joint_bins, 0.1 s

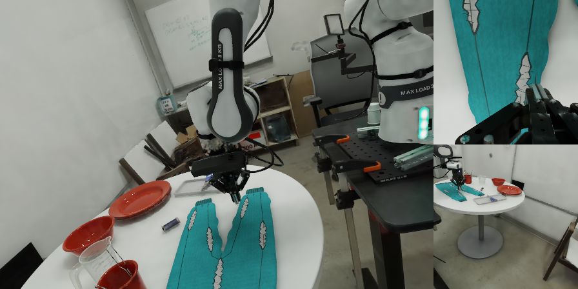R joints 23 33 -14 -135 24 166 85, 484 35 53, 0 -1 -100, 99 -11 0, 1. Camera 346 679 439, 21 -93 -30, -95 -11 -30

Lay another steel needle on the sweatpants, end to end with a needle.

127 130 129 128 129 130 127 0
